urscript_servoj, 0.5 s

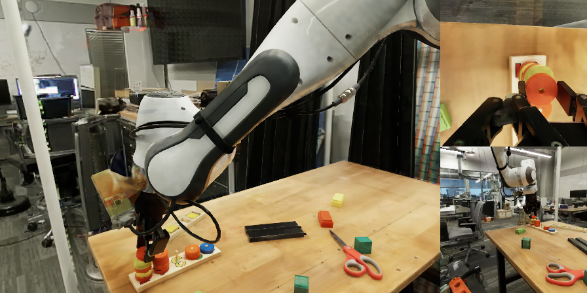R joints 2 19 15 -116 -11 149 123, 635 190 80, 23 7 -97, 96 -17 22, 35. Camera 123 459 447, 70 -67 -25, -70 -71 -2
servoj([0.0384, 0.3324, 0.2604, -2.0199, -0.1834, 2.5923, 2.1471])
rq_move(143)

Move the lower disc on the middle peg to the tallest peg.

servoj([0.0497, 0.3808, 0.2529, -1.9689, -0.1953, 2.5862, 2.1542])
rq_move(255)
